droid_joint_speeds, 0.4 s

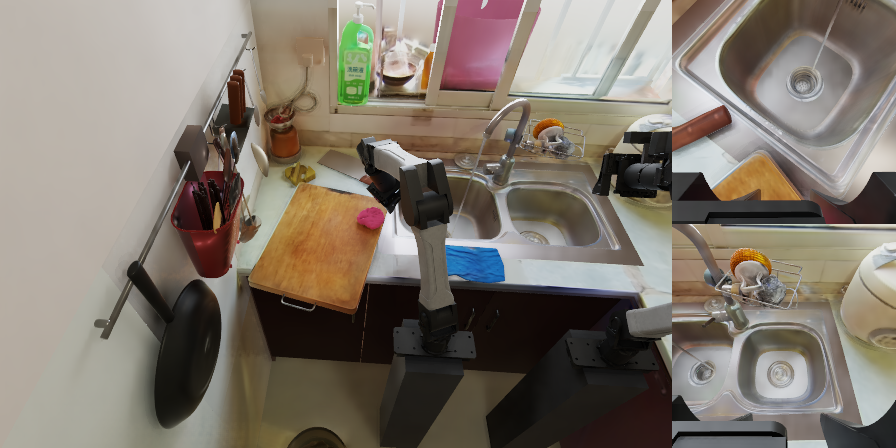R joints -1 71 71 -41 1 -1, 334 -224 242, 76 -3 -65, -2 -100 2, 73. L joints 22 122 99 -57 29 73, 421 336 61, 31 -39 -87, -80 -60 -1, 52. Camera -446 426 963, 65 5 -75, 7 -100 0

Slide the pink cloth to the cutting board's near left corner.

[0.00, 0.00, 0.00, 0.00, 0.00, 0.00, 0.01, 0.29, -0.06, -0.05, -0.20, -0.16, 0.33, 0.30]
